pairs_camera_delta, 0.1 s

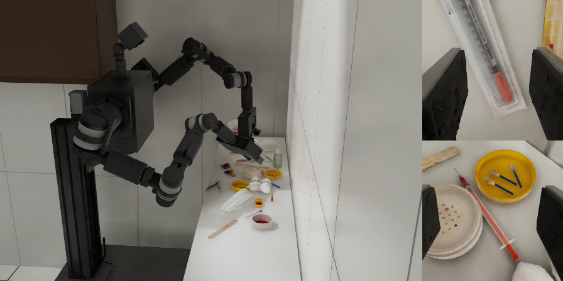R 167 69 1870, 56 45 69, 67 25 -70, 50. L 156 32 2061, 4 94 33, -28 33 -90, 30. Camera 800, 0 -94 -34

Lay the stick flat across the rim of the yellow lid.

R: position x=-12 y=-2 z=-5 rotation rx=-0.1 ry=-0.4 rz=+0.0 grip=+3 | L: position x=+0 y=+3 z=-4 rotation rx=-0.1 ry=-0.3 rz=+0.6 grip=+1
